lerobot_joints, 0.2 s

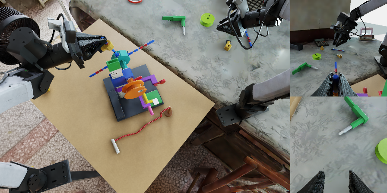R joints -26 81 52 -38 -45 -55, 324 -425 142, 57 50 -65, 64 -77 -4, 30. L joints -35 95 55 41 52 -1, 290 34 282, 4 -100 2, -100 -4 0, 8. Camera -83 15 709, 36 -10 -93, -32 -95 -2
{"right_j1.pos": -26.2, "right_j2.pos": 81.1, "right_j3.pos": 52.4, "right_j4.pos": -37.5, "right_j5.pos": -44.8, "right_j6.pos": -55.4, "right_grip.pos": 31, "left_j1.pos": -34.8, "left_j2.pos": 95.2, "left_j3.pos": 55.5, "left_j4.pos": 41.5, "left_j5.pos": 52.2, "left_j6.pos": -0.9, "left_grip.pos": 9}

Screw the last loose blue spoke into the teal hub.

{"right_j1.pos": -30.9, "right_j2.pos": 78.8, "right_j3.pos": 49.7, "right_j4.pos": -32.8, "right_j5.pos": -40.4, "right_j6.pos": -51.5, "right_grip.pos": 32, "left_j1.pos": -30.4, "left_j2.pos": 90.7, "left_j3.pos": 56.9, "left_j4.pos": 18.8, "left_j5.pos": 57.7, "left_j6.pos": 12.7, "left_grip.pos": 5}
